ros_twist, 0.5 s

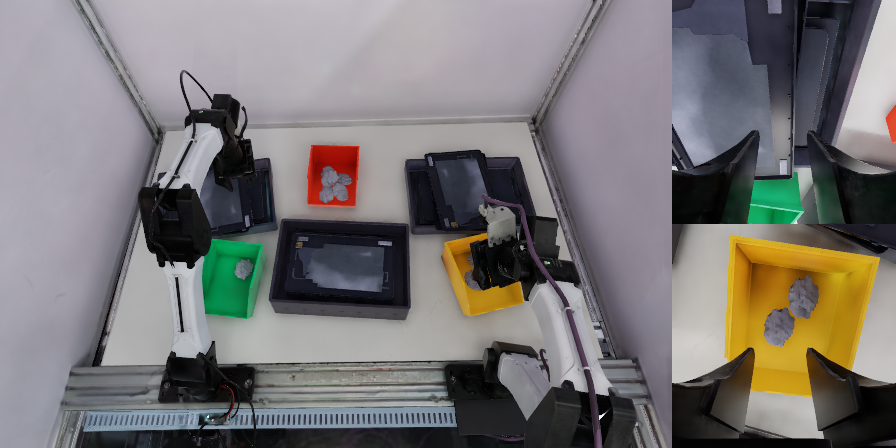R 218 -307 96, 57 21 -80, 35 -94 0, 51. L 475 269 96, 27 4 -96, 19 -98 1, 46. Camera -174 -1 953, 52 3 -85, -1 -100 -3

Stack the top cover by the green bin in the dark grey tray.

right_twist: {linear: {x: 0.000, y: 0.000, z: 0.000}, angular: {x: 0.00, y: 0.00, z: 0.00}}
right_gripper: {position: 0.052}
left_twist: {linear: {x: -0.001, y: -0.010, z: -0.007}, angular: {x: 0.00, y: 0.00, z: 0.00}}
left_gripper: {position: 0.046}
